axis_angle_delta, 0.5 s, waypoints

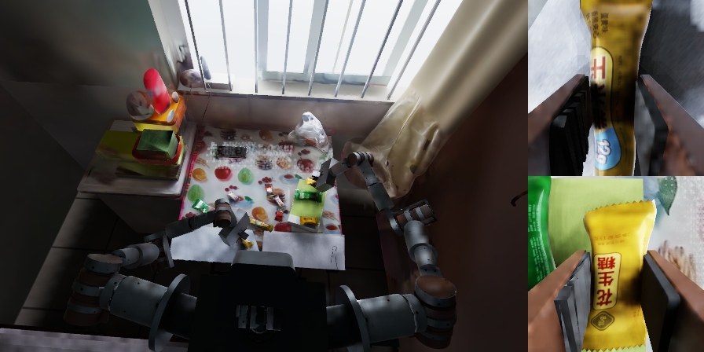R 622 -227 76, 12 41 -90, 97 -25 2, 24. L 328 113 24, -13 -22 -97, -87 50 0, 21. Camera -93 -3 1249, 53 2 -85, 6 -100 1

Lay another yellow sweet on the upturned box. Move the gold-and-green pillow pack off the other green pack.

right position: -0.1 0.1 -1.3; rotation: -0.19 0.59 -0.78 0.1; gripper: 2.3
left position: 0.0 0.0 0.0; rotation: 0.50 -0.55 -0.67 0.1; gripper: 2.0
